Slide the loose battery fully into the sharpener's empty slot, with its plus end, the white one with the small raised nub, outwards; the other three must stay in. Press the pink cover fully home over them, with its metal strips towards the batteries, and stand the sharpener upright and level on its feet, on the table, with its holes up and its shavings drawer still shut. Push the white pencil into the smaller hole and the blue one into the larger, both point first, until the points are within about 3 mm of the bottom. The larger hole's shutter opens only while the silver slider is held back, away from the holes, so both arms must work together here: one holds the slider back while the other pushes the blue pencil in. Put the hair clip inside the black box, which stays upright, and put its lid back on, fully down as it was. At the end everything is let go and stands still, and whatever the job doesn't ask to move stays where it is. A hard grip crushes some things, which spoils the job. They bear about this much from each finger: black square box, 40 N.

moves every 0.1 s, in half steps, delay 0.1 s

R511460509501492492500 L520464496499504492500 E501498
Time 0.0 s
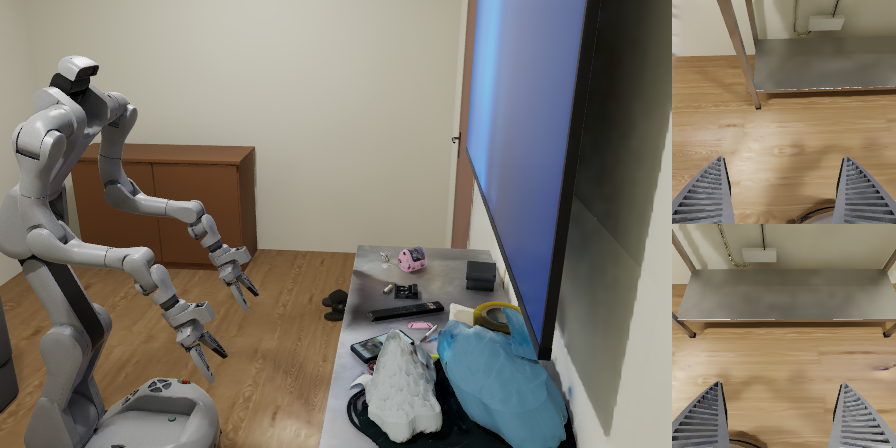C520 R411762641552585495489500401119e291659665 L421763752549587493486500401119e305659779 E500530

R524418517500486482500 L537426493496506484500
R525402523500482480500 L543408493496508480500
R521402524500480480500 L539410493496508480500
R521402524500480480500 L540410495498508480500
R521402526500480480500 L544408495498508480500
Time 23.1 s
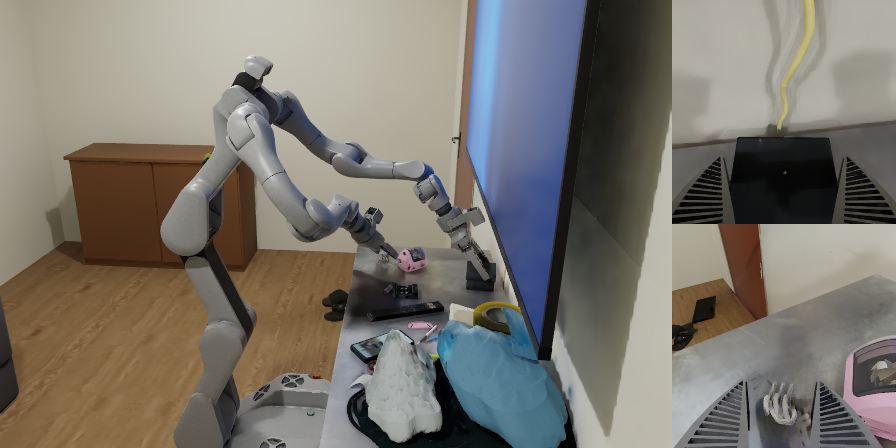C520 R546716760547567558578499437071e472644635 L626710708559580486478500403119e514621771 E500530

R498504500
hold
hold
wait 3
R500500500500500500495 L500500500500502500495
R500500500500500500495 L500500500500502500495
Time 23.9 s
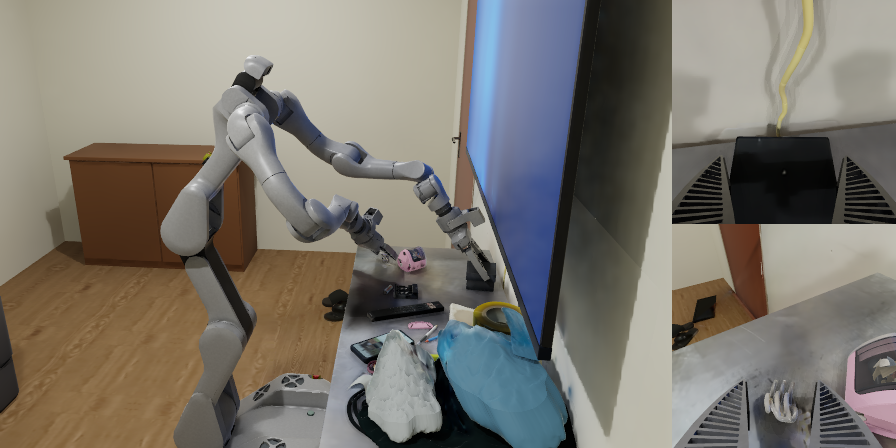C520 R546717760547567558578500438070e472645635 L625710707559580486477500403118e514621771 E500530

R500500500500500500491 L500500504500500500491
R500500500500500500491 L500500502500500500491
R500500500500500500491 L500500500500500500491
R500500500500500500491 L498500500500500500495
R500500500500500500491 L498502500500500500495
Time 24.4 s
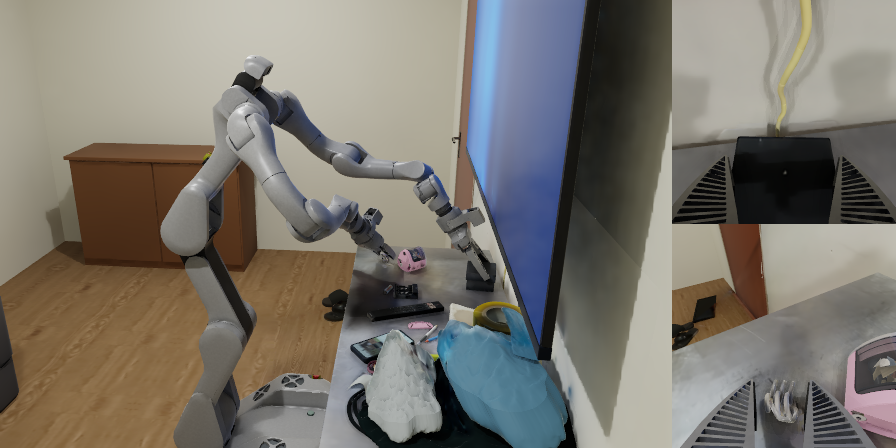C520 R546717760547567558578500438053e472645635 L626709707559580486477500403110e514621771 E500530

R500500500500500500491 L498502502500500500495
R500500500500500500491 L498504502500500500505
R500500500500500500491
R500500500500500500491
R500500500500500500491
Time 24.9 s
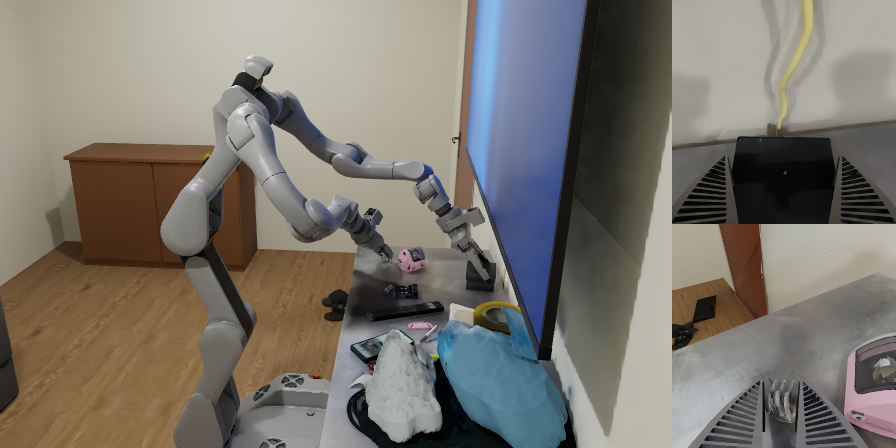C520 R546717760547567558578500438034e472645635 L626710708559580486477500403110e514622772 E500530

R500500500500500500491
R500500500500500500491
R500500500500500500495
R500500500500500500495
R500500500500500500495
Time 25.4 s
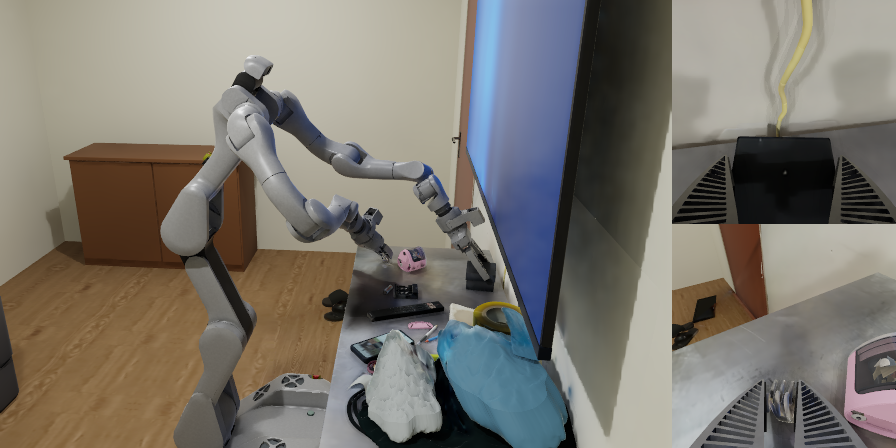C520 R546717760547567558578500438031e472645635 L625710708559580486477500403110e514622772 E500530

R500500500500500500505
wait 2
L500486500
L500474500
L500468498
L498468498
L500464498
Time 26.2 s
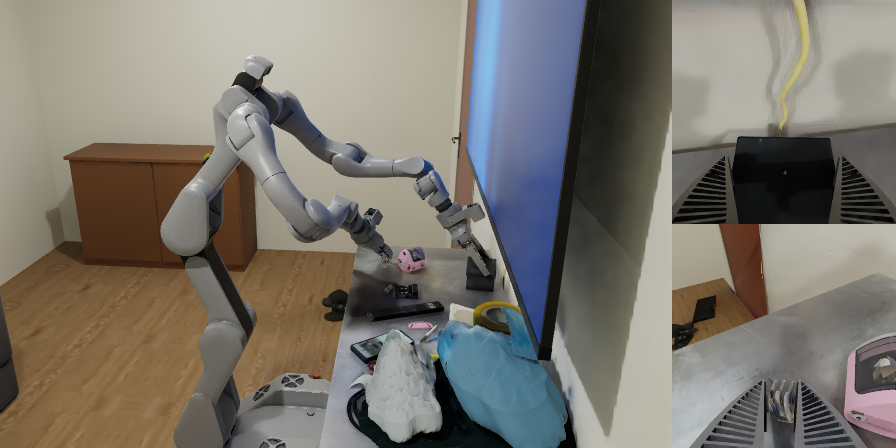C520 R546717760547567558578500438031e472645635 L626705708559579486477500403110e514622772 E500530

L500462498
L502476498
L502488496
L500496498
L500496498
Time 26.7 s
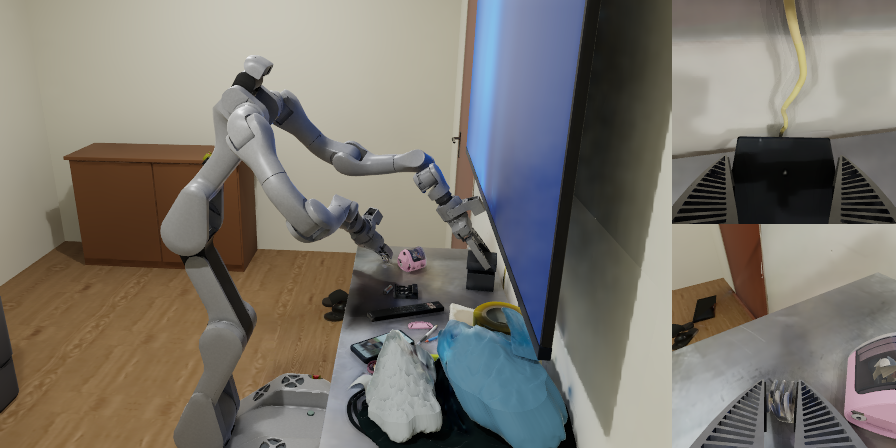C520 R546717760547567558578500438031e472645635 L625700708559580486477500403110e514621773 E500530

L500496498
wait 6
L507502523e500500516
L521506582e500496554
L532508651e496490597
L531506698e489482622
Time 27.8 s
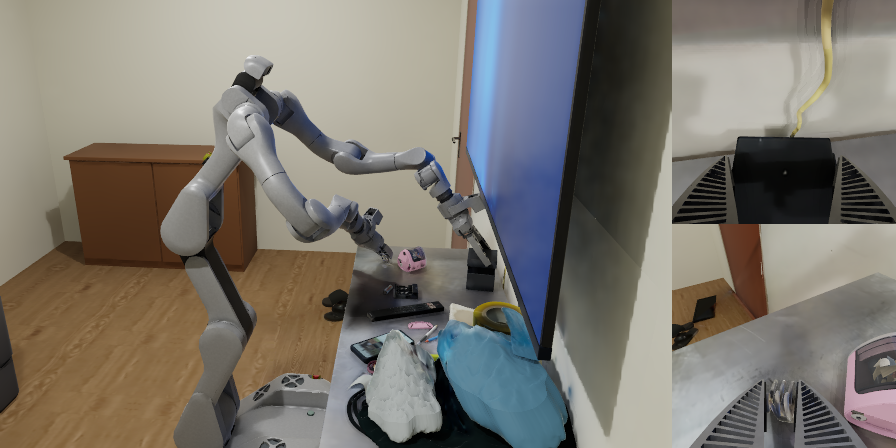C520 R546717760547567558578500438031e472645635 L628700716559579484476498403110e514620779 E500530

L518502691e482478617
L505502640e482482580
L499506568e490492535
L496508519
L494508501
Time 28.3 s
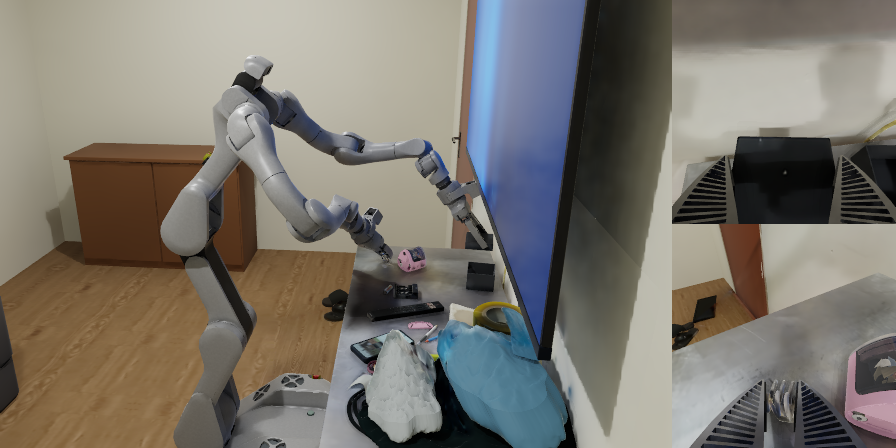C520 R546717760547567558578500438031e472645636 L632698748560579486477500403110e511617799 E500530

L494508501
L496508500
L496508500
L496506500
L498504500
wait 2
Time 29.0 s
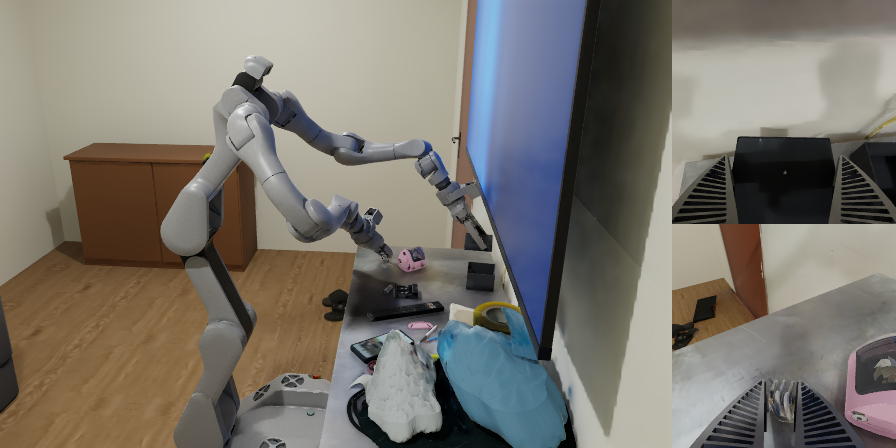C520 R546717760547567558578500438031e473644635 L631699747559579486477500403110e511617799 E500530

hold
R502462500
R504424498
R530408483498508498500
R545416471498516498500
R553420468500520498500
R551422468500520498500
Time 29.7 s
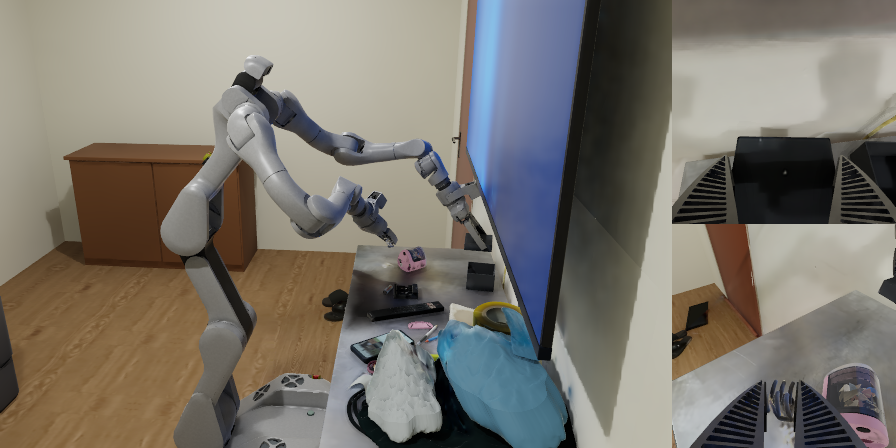C520 R551700757551567554573500432031e476642635 L631699747559579486477500403110e511617799 E500530

R532452481498512498500
R512482495
R502496498
R504496498
R504496498
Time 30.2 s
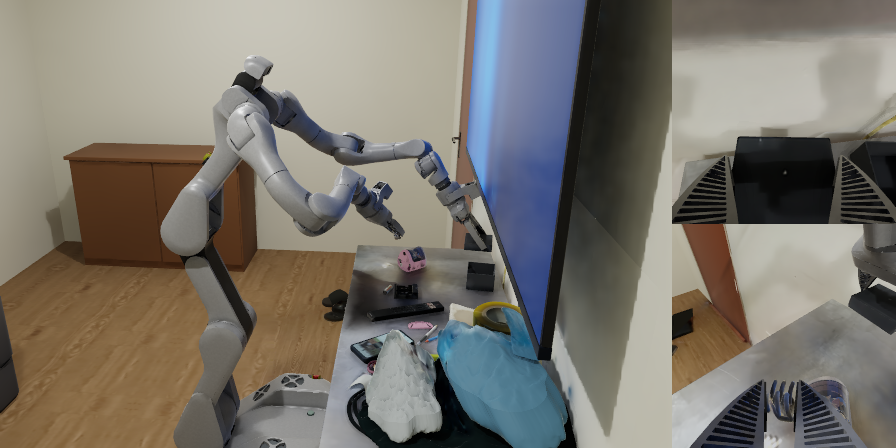C520 R556692754554567550568499427031e478641636 L631699747559579486477500403110e511617799 E500530

R504496498
hold
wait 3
R514500497502502500500e502500502
R553498486502508498500e507500509
R604496471502518496500e512500523
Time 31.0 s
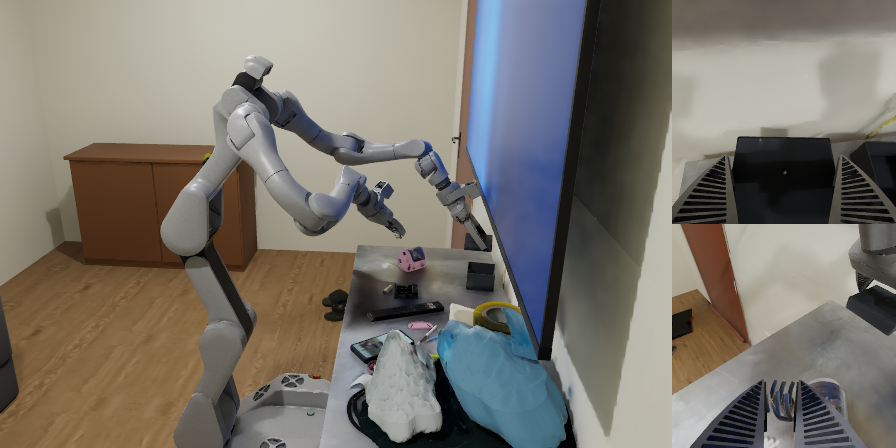C520 R558692753555567550567499426031e479641637 L631699747559579486477500403110e511617799 E500530

R642494455501528494500e518500536
R662494439501534494500e523498546
R671496422502536496500e524496552
R665504408502538498500e524496554
R644516400502538500500e522494554
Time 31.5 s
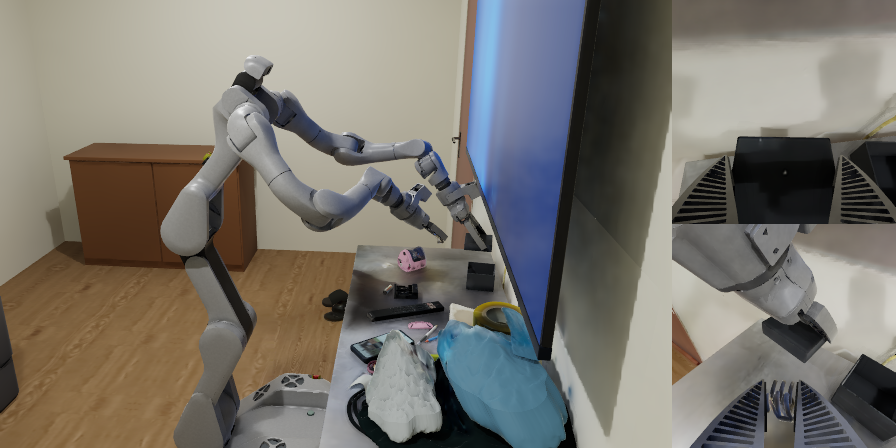C520 R596690736570564533545497411031e484640646 L631699747559579486477500403110e511617799 E500530

R618526403502534504500e520492552
R593532408503530506500e517492548
R566538423503526506500e512492541
R540536443503520506500e509494531
R523522467502512504500e506496519
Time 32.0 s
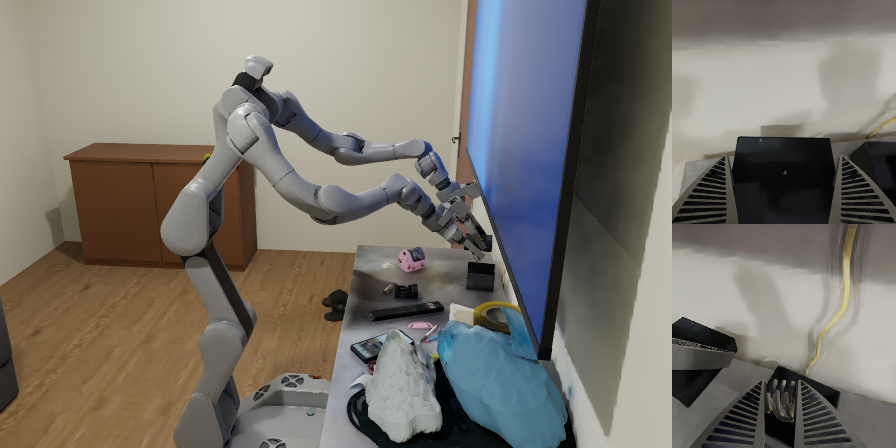C520 R621697712574566513519499402031e488638657 L631699747559579486477500403110e511617799 E500530

R511506489e503498510
hold
hold
hold
hold
R502508500
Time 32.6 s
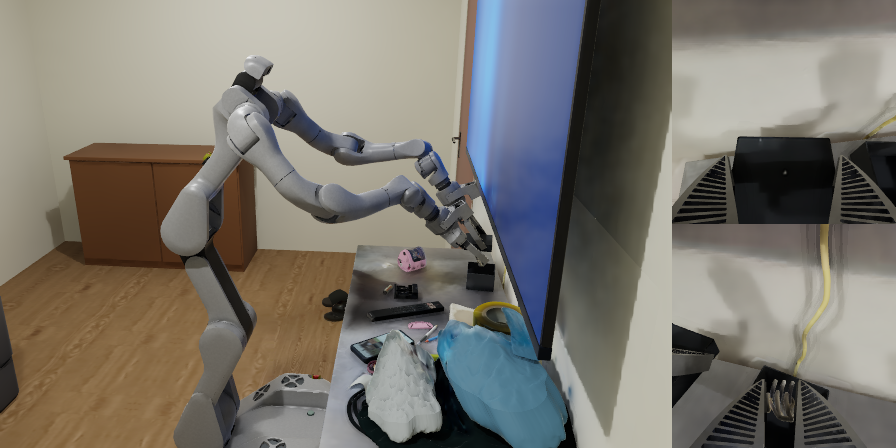C520 R623699710573567511515500401031e489638659 L631699747559579486477500403110e511617799 E500530

R504516500
R502520500
R500522502
R500516502
R498514502
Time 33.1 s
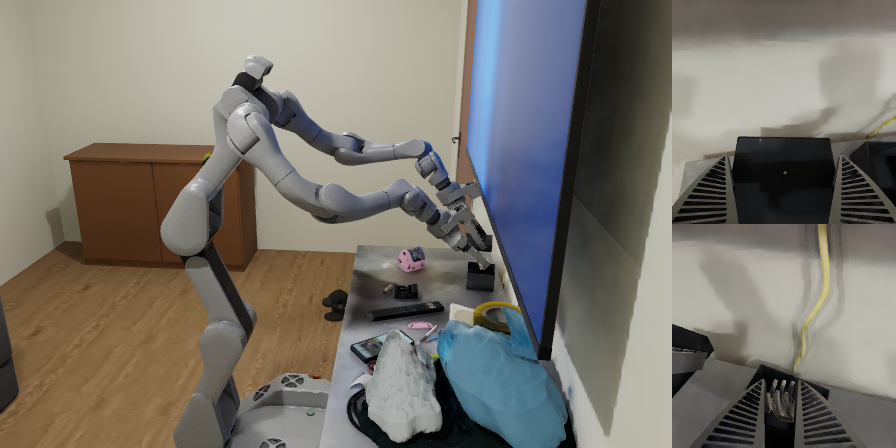C520 R624702709574567511515500401031e489638660 L631699747559579486477500403110e511617799 E500530

R498514504
R496516504
R496514504
R496514502
R496514502
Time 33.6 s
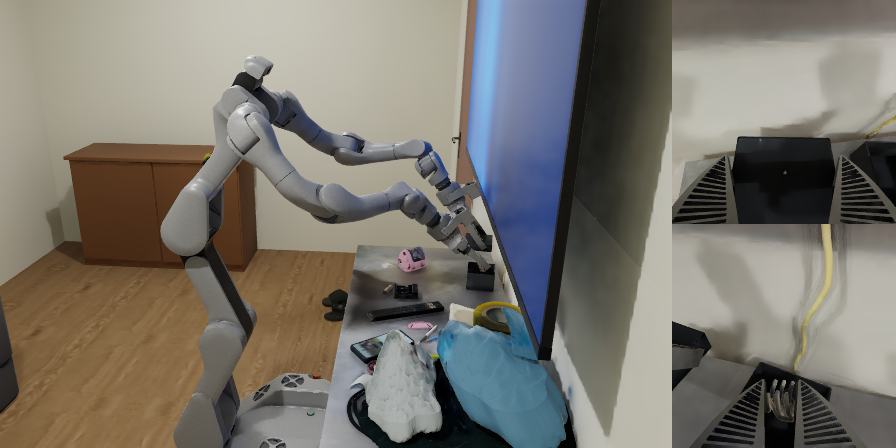C520 R625704709574567511515500401031e488638661 L631699747559579486477500403110e511617799 E500530

R496514502
R496514502
R496512502
R494512503
R494512505
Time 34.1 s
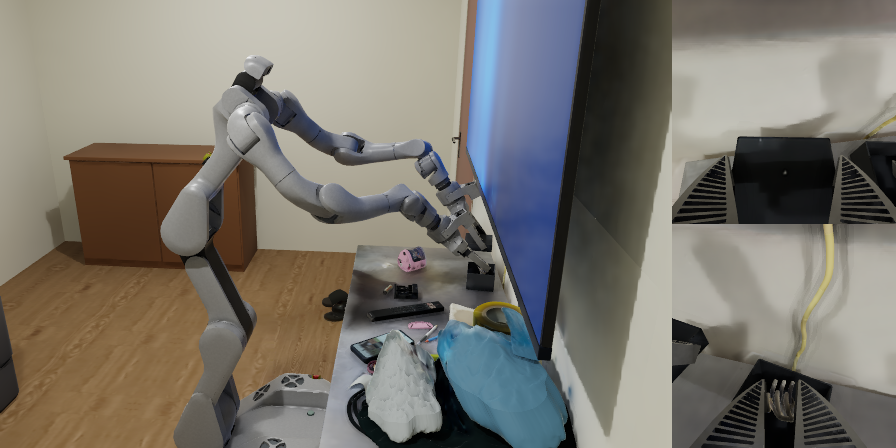C520 R625706709574567511515500401031e488638661 L631699747559579486477500403110e511617799 E500530

R496512504
R496512502
R496510502
R496510502
R496512502
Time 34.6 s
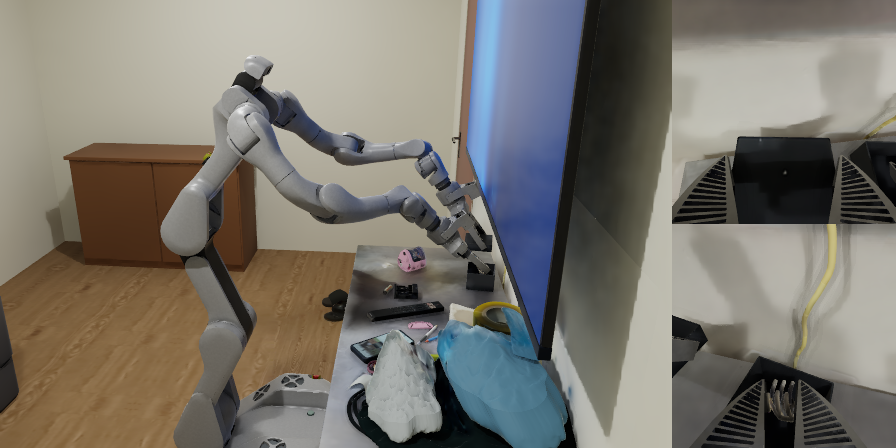C520 R625707709574567511515500401031e488638662 L631699747559579486477500403110e511617799 E500530

R496512502
R494512503
R494510505
R494508505
R496506502
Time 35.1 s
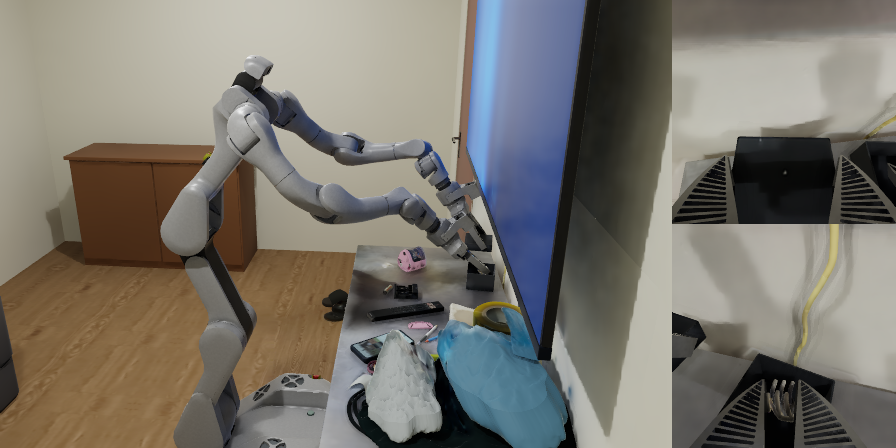C520 R625709709574567511515500401031e488639662 L631699747559579486477500403110e511617799 E500530

R496506502
R496506502
R496506502
R498504502
hold
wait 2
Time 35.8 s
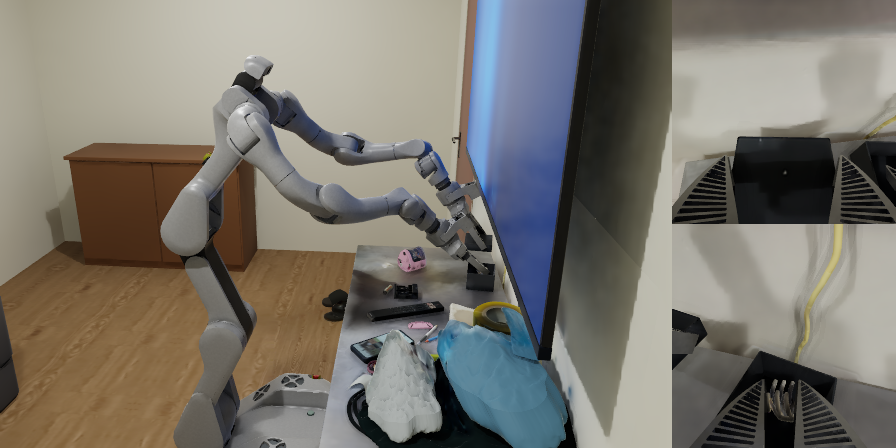C520 R624709709574567511515500401031e488639662 L631699747559579486477500403110e511617799 E500530

hold
R500500500500500500514
R500500500500500500509
R500500500500500500505
hold
hold
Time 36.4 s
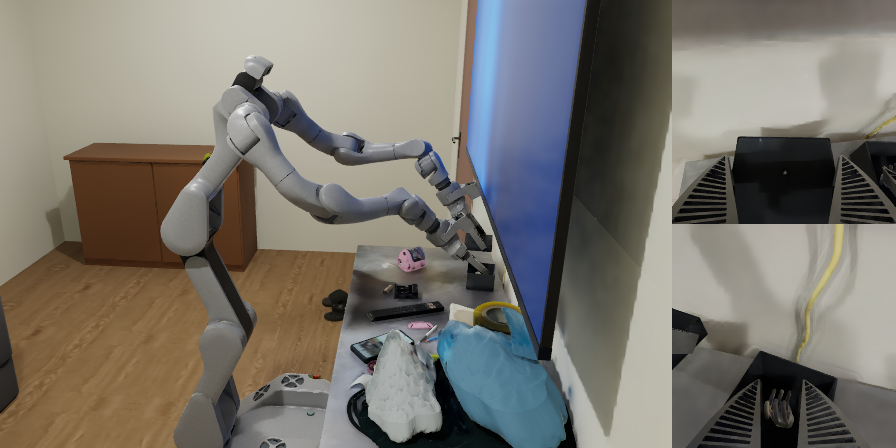C520 R624709709574567511515500401040e488639662 L631699747559579486477500403110e511617799 E500530

hold
R500480500
R500458500
R500446496
R501444494
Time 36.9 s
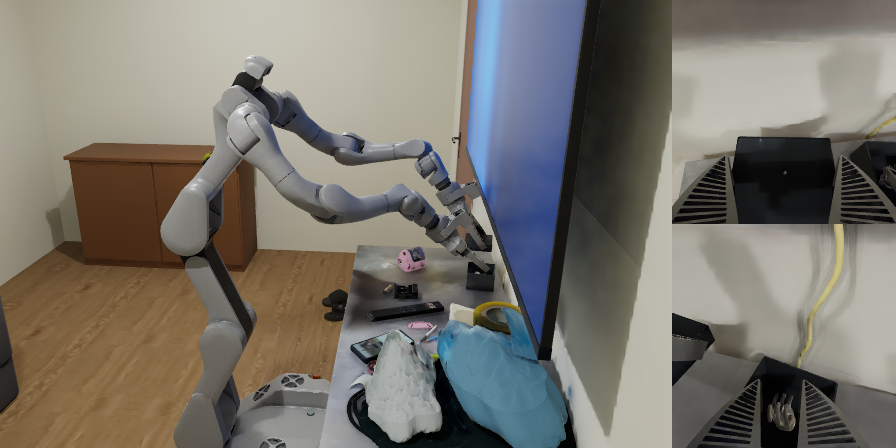C520 R624705710574567512516500401040e488638661 L631699747559579486477500403110e511617799 E500530

R503466494
R503486494
R501498494
R502498496
R502496496
R502496496
R502498496
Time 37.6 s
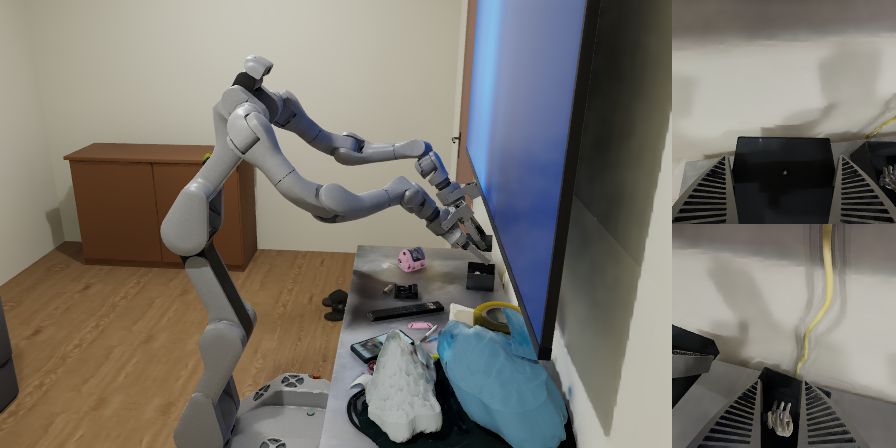C520 R624699710574567512516500401040e489637660 L631699747559579486477500403110e511617799 E500530

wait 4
R495496513498494502500e508492497
R478492543493480509500e525476487
R449490572486460518500e544452475
R420490565478450524500e556430462
R392494524471446531500e561412451
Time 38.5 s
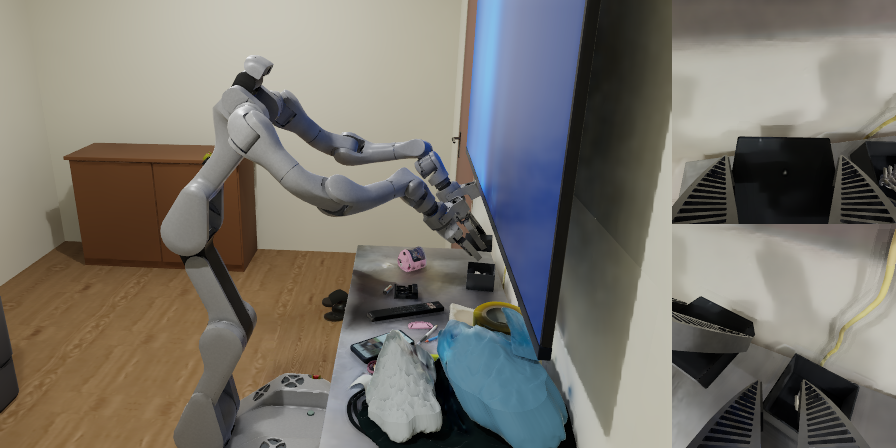C520 R615700720563575520534497406040e495631656 L631699747559579486477500403110e511617799 E500530

R374498467466450538500e561398445
R368496413464460540500e552392444
R377488384466472540500e541398449
R401478386471482533500e528414461
R443478422482490520500e516442476
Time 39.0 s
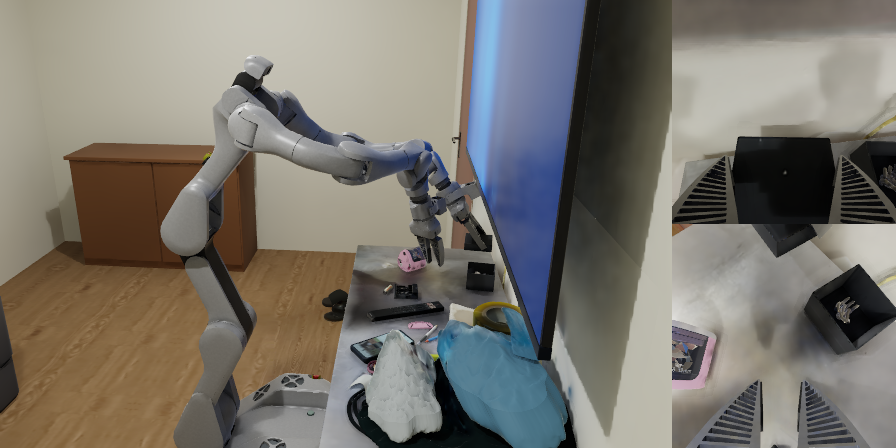C520 R580703708524596514567493426040e506610645 L631699747559579486477500403110e511617799 E500530

R480486464493496507500e507474489
R495496490
R498502498
hold
R498504498
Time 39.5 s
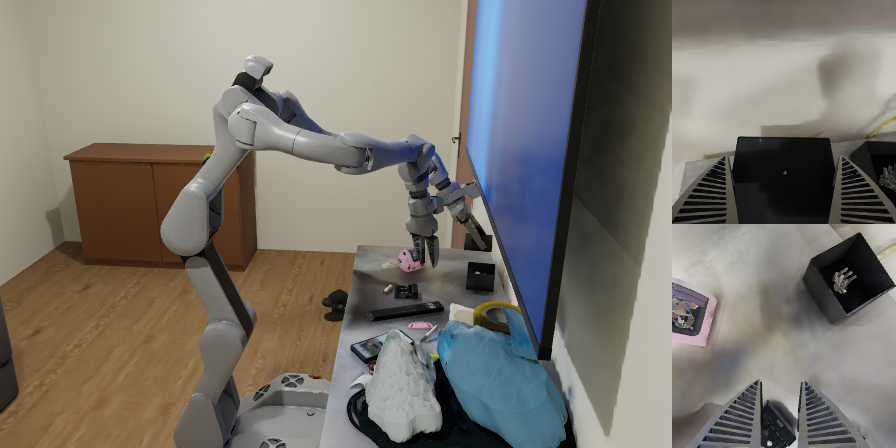C520 R575700701518598509570493429040e508603642 L631699747559579486477500403110e511617799 E500530

R498504498
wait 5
R494502505498498500500e502496502
R474506519498490502500e506484503
R451510535497480506500e511470505
R431514535495474509500e515454508
R418518519491472511500e515442506
R411522493487472513500e515434506
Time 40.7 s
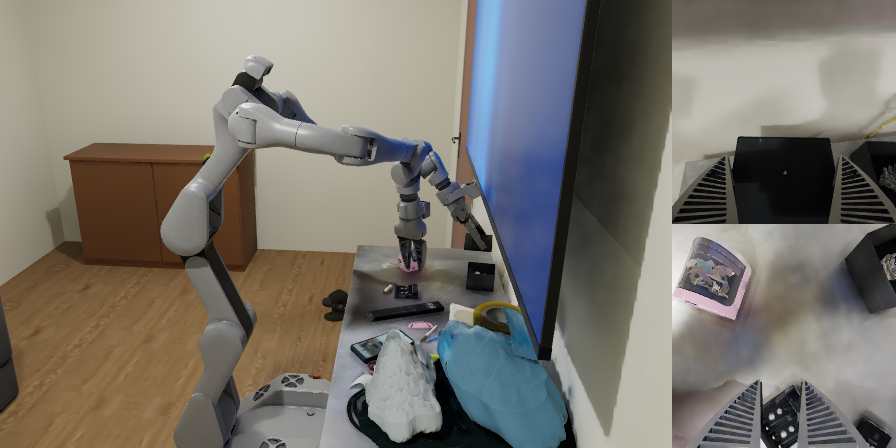C520 R561706704510599506580495440040e509597642 L631699747559579486477500403110e511617799 E500530

R414520469486476516500e513430507
R424514452487484513500e508434503
R445506452489490511500e506446499
R470500467493494507500e502464502
R493496493e502484502
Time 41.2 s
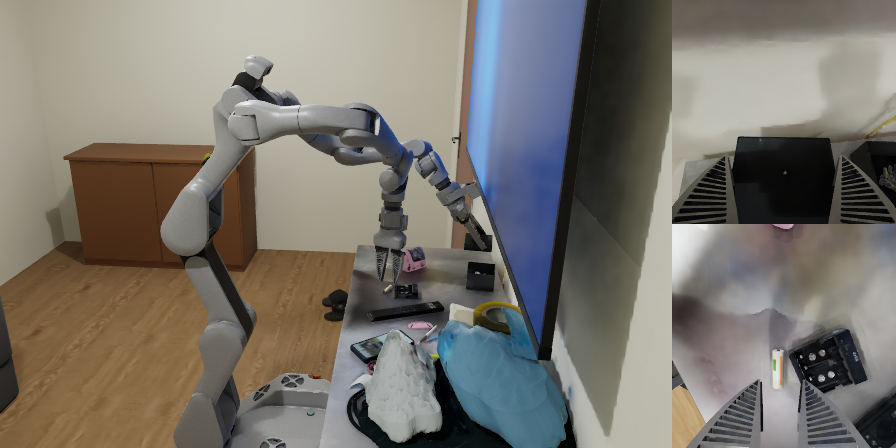C520 R541712692497600494588500453040e512584643 L631699747559579486477500403110e511617799 E500530

R500498504
R499498506
R499498506
R501498506
R503498506
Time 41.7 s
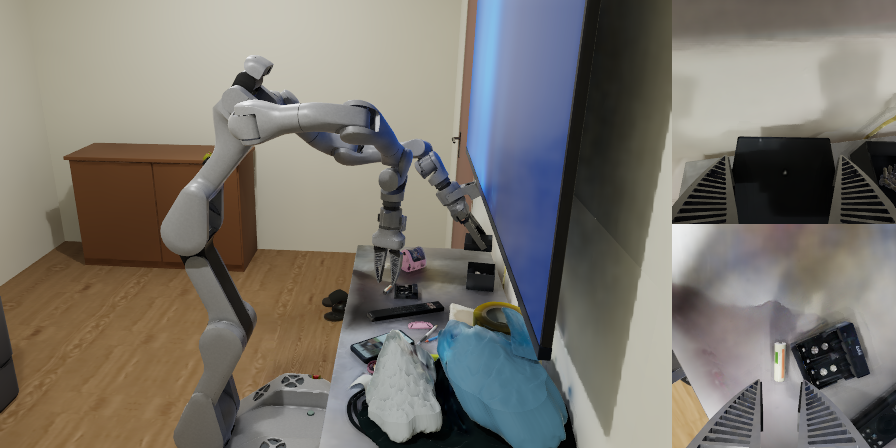C520 R540712691496600493589500453040e512582643 L631699747559579486477500403110e511617799 E500530

R503498506
R502498504
R502500504
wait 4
L499498450496502496500e504504485
L487494342489502489500e507516455
L462490259480502486500e509526431
L452492292481500492500e506524437
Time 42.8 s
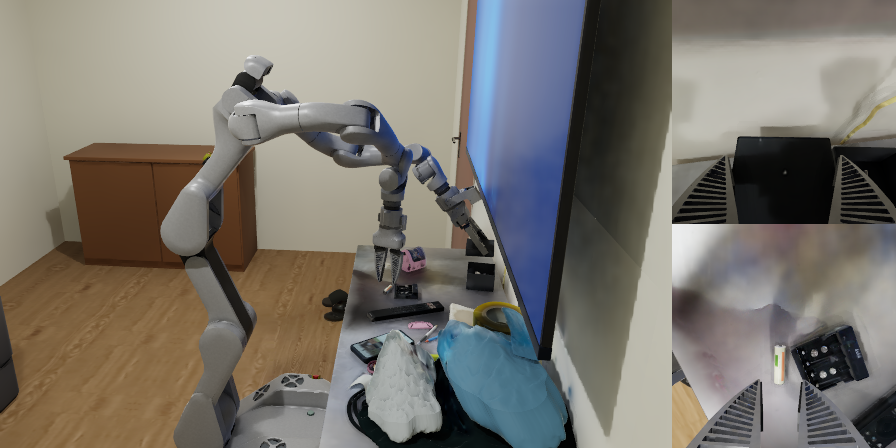C520 R540712692496600494589500453040e512582643 L629700729562576483477497403110e512618795 E500530

L474492400490500497500e503512468
L495494474
L500498496
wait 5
L502504500
L502506500
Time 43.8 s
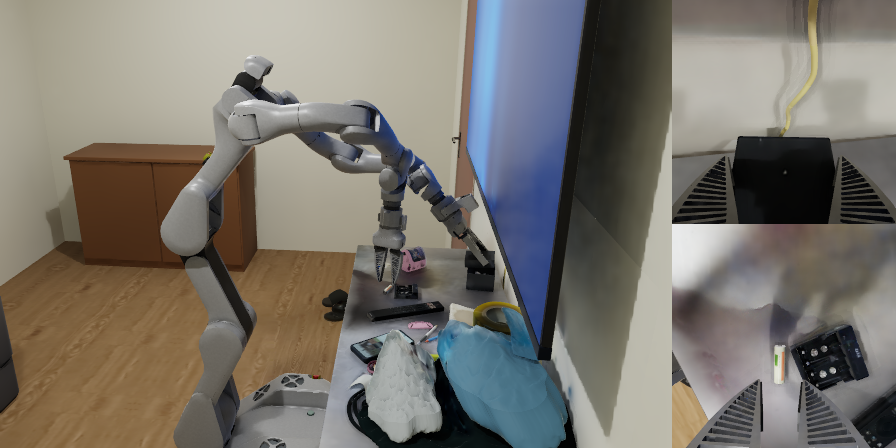C520 R540712692496600494588500453040e512582643 L624699710564574477476491403110e512621788 E500530

L500508502
L500508500
L500510502
L500510502
L498510500
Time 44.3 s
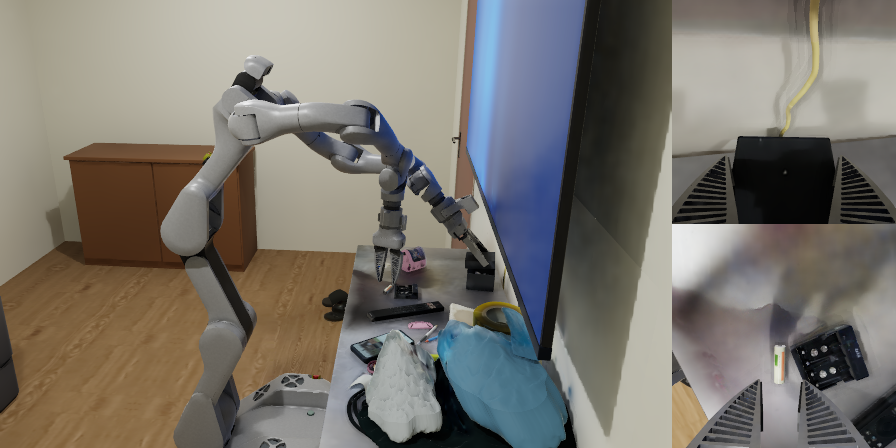C520 R540712692496600494588500453040e512582643 L625700709564573477476491403110e512621788 E500530

L498510500
L498510500
L500508502
L500508500
L500508500
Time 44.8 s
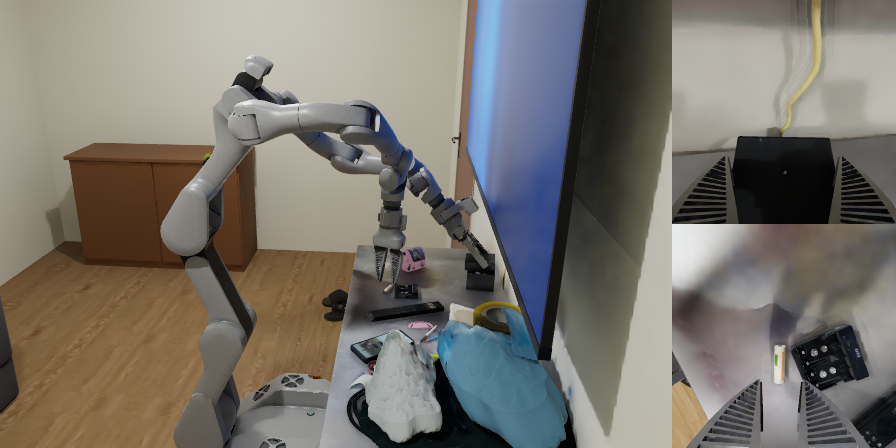C520 R540712692496600494588500453040e512582643 L624701710564574477476491403110e512622788 E500530

L500508500
L500508502
L500508502
L498506500
L498504500
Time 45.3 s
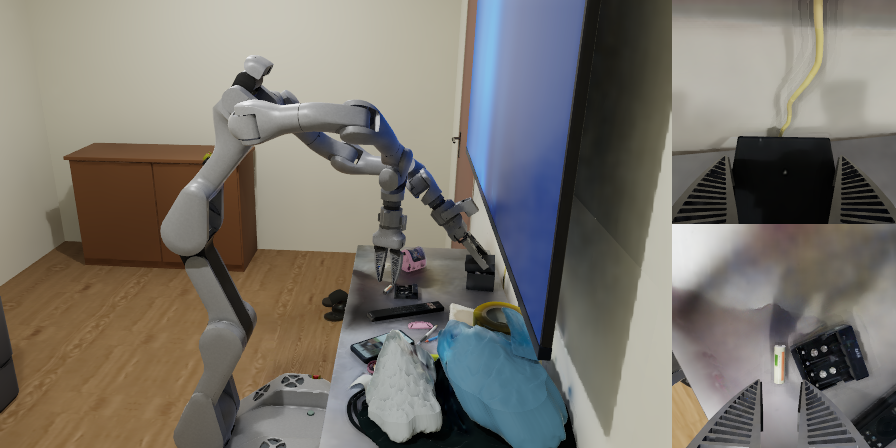C520 R540712692496600494588500453040e512582643 L625702710564574477476491403110e512622787 E500530

hold
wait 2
R500502500 L500502498
R498504500 L499502494
R498506500500500500495 L499502492
R496508500500500500495 L499500492
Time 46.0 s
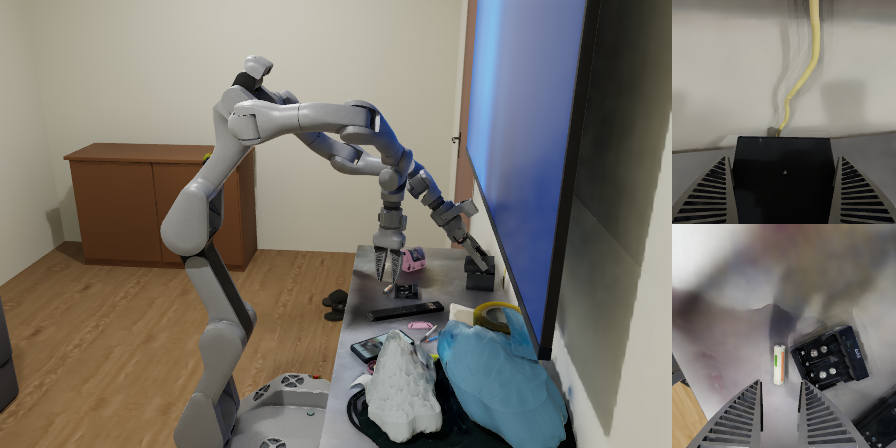C520 R540712692496600494588500453039e512582643 L624703709564574477476491403110e512622787 E500530

R496508498500502500494 L502500496
R494508499e500492502 L506500497
R494508499500500500495e500490502 L508500499
R498506498 L510496497
R496506498 L508498497502498500500
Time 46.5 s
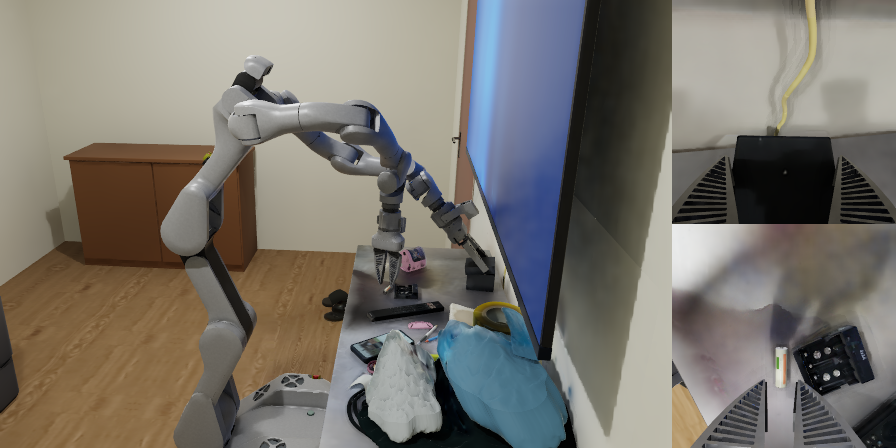C520 R540714693497600494588500453029e512582644 L624704708564574478476491403110e513622785 E500530

R496508496 L506498497504498502500
R495508494500502500495 L504500496504500504500
R495510494500502500495 L504500496504500504500
R495510494 L504500496504500504500
R495512494 L502500496504500504500
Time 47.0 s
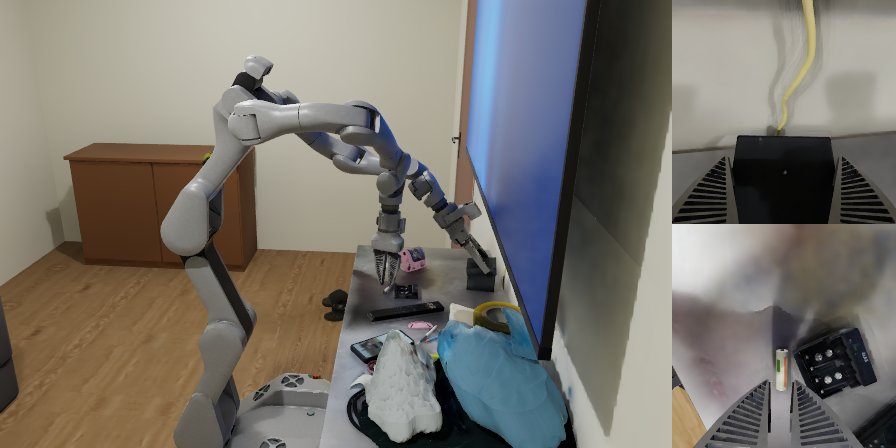C520 R540715693497600495588500452022e512583643 L625705707562576481477494403110e515619782 E500530

R497512494 L502500496506500503500
R497514494 L502500496506502503500
R497514494 L504500496
R497512494 L504500498504500502500
R499508494
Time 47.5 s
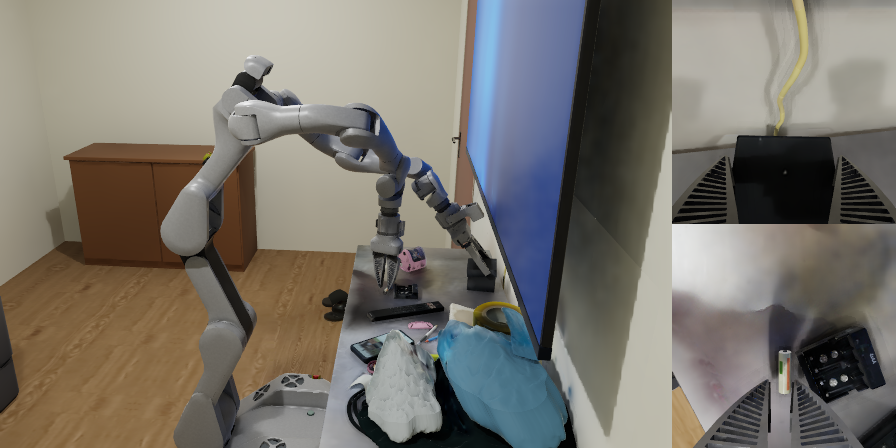C520 R539717693497600495588500452022e512584644 L626706707560578484477497403110e517616778 E500530

R501508494 L502498498504500502500
R499510492 L502500500504500504500
R497510494
R497508494 L502498498
R499506494 L502502500
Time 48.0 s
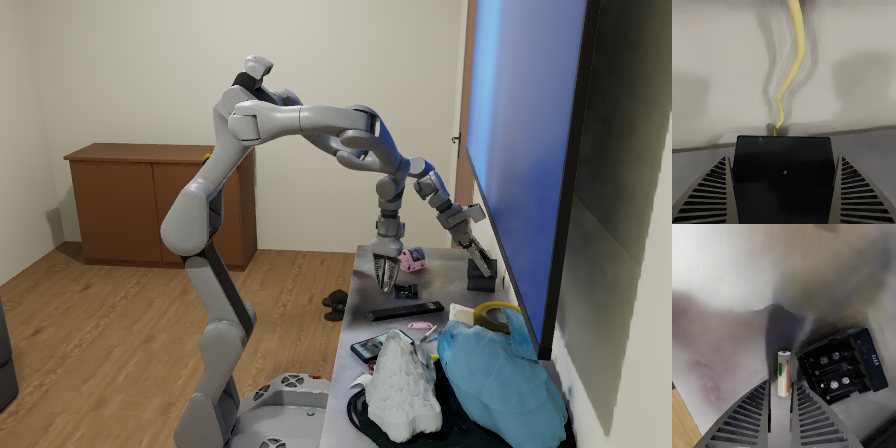C520 R539719693497600495588500452022e512585644 L626706706559579486478499402110e518614774 E500530

R497506494 L500504500
R497506494 L502506502
R497508494 L502506500
R497506494 L502504500
R497506494 L502502500
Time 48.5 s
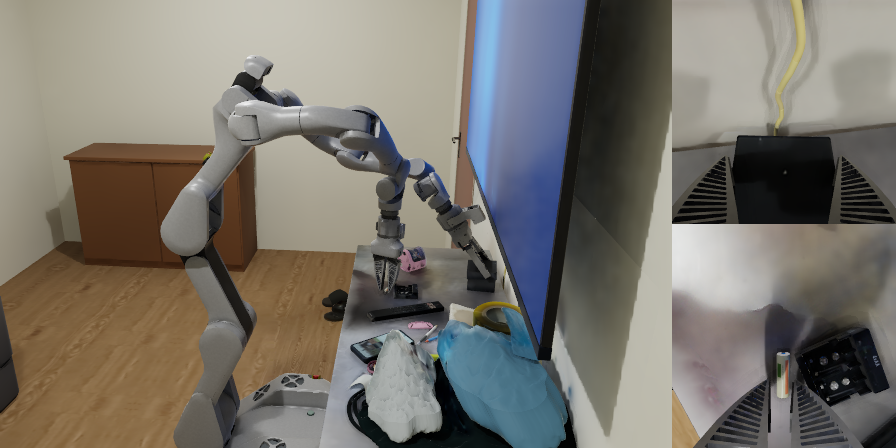C520 R539720693497600495588500452022e512586644 L626707706559580486477499403110e518614774 E500530

R497506494 L502504500
R497506494 L502504500
R498506496 L502506500
R498506496 L502506500
R497506494 L500504500
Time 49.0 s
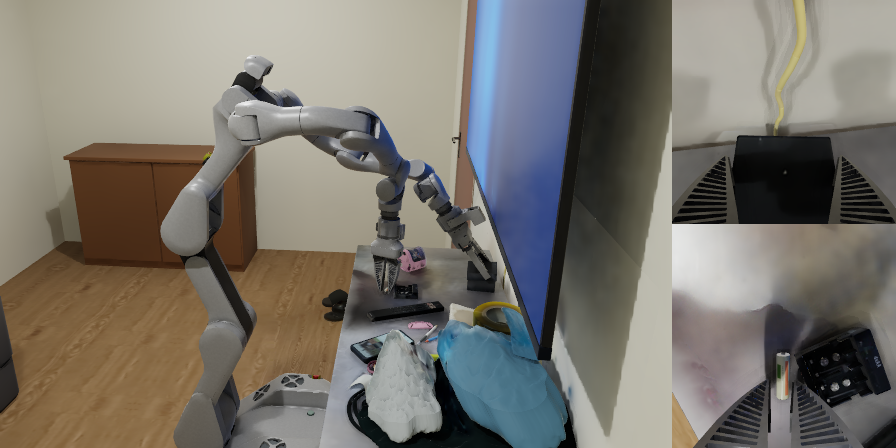C520 R540720693497600495588500452022e512586644 L626709706559580486477499403110e518614774 E500530

R497506494
R497504494
R497504494
R497504494
hold
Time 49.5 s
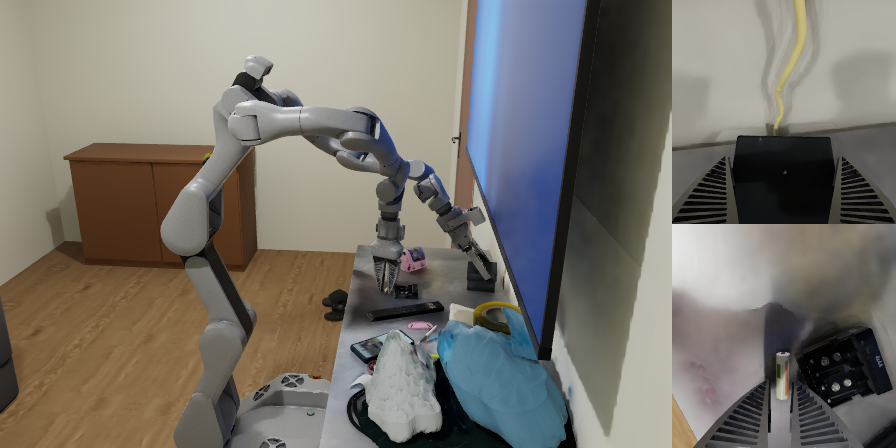C520 R539721693497600494588500452022e512587644 L626709706559580486477499403110e518614773 E500530

hold
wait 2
R500500500500500500495 L502500500502500500514
R500500500500500500495 L502500500502500500511
R500500500500500500491 L502498500500500500508
R500500500500500500493
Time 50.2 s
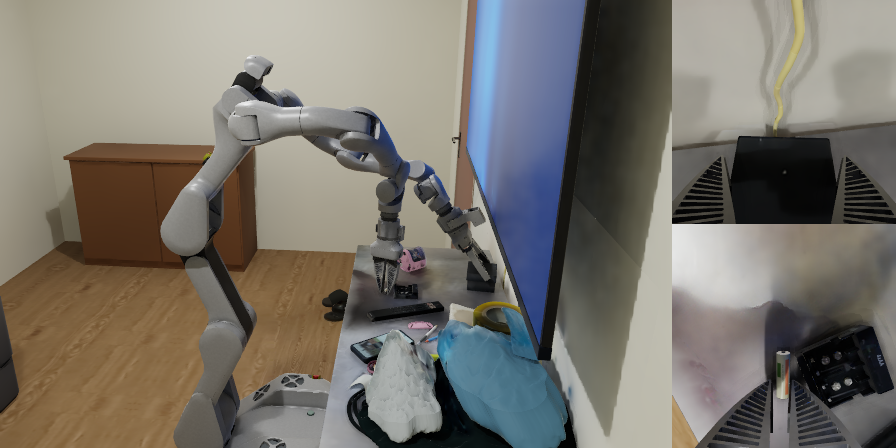C520 R539721692497600494588500452016e512587644 L626709706559580486477500403118e518614773 E500530

hold
hold
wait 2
R498500502 L500488500
R494500503 L498476500
R492500505 L498470500
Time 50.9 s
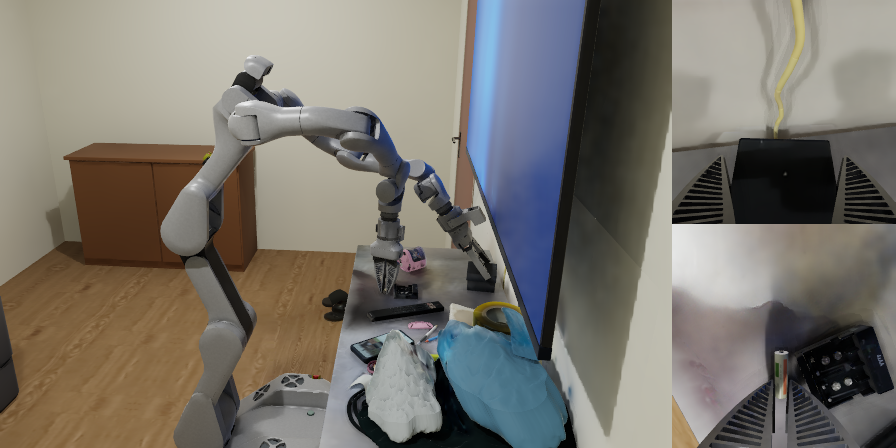C520 R539721692497600494588500452013e512587644 L626707706559580486478500403118e518614773 E500530

R490500505 L498472500
R489500507 L494474503
R487500507 L491474507
R487498507 L485478508
R489498507 L483484508
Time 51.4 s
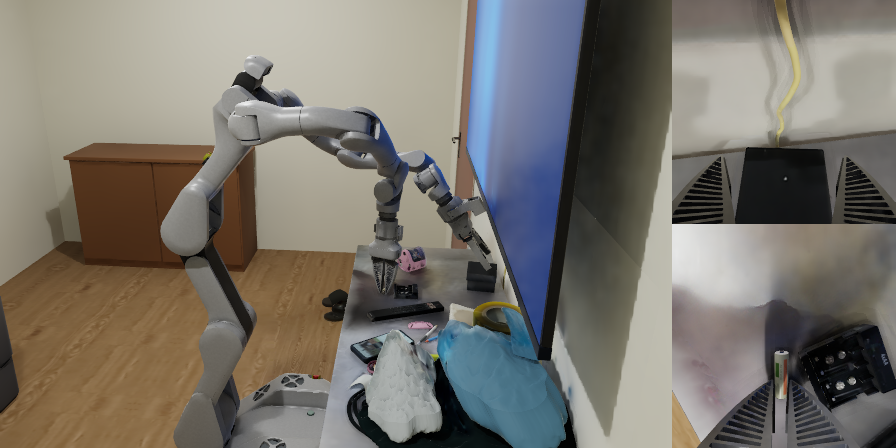C520 R538721693498600494588499452013e512587644 L626699707560579486478500403118e518614776 E500530

R491498507 L486490505
R493498509 L492498505
R487498511 L494504503
R489498511500500502515 L494506503
R495498509500500502515 L496506500
